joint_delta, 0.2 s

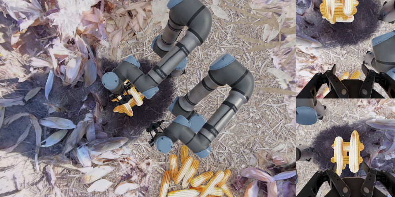R joints -61 -77 -111 -80 98 282, 394 -98 264, -4 13 -99, 96 30 0, 88. L joints -58 -49 -125 -96 90 -254, 252 209 263, 0 0 -100, -96 -27 0, 88. Camera 282 29 1469, -2 -5 -100, -96 27 1

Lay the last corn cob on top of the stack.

R434549504442498433499
